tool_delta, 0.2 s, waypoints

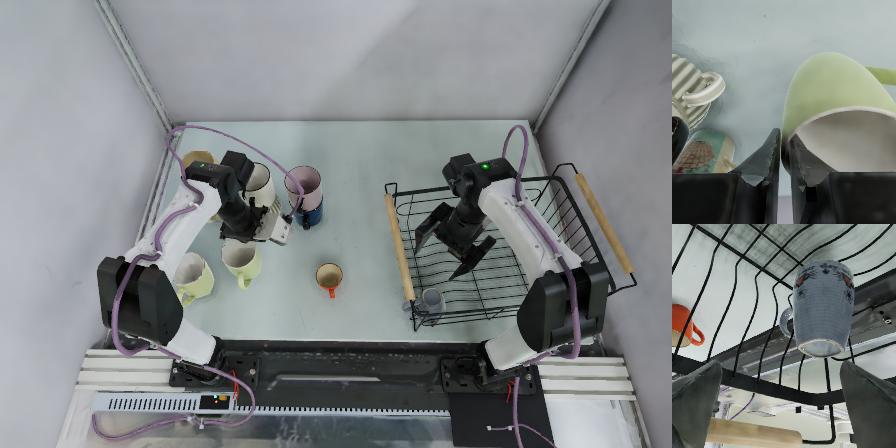R 193 802 377, -14 99 -9, 74 5 -68, 84. L -231 823 450, 22 98 1, -24 6 -97, 5. Camera 966, -3 86 51, 100 3 0

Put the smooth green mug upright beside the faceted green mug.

R488525510485494504501 L493522509489498500495
